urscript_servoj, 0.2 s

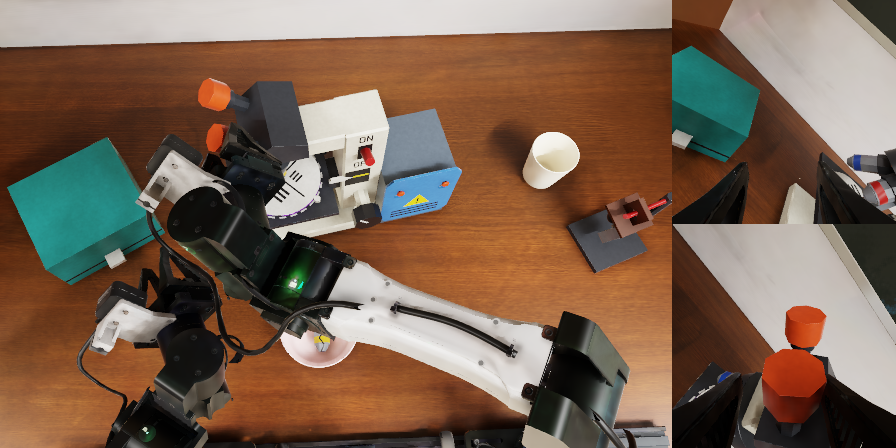R joints 62 107 90 -7 47 -29, 354 154 309, 94 21 -27, 34 -62 70, 51. L joints -32 28 10 2 -56 -51, 244 253 204, 91 39 -16, 40 -68 62, 45. Camera 24 44 888, 37 -3 -93, -4 -100 1
servoj([1.0829, 1.8732, 1.5758, -0.1292, 0.8236, -0.5121]) # right
rq_move(115) # right
servoj([-0.5665, 0.4924, 0.1825, 0.0407, -0.9809, -0.8962]) # left
rq_move(132) # left

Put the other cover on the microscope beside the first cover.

servoj([1.1458, 1.7266, 1.4393, -0.1311, 0.8623, -0.4435]) # right
rq_move(111) # right
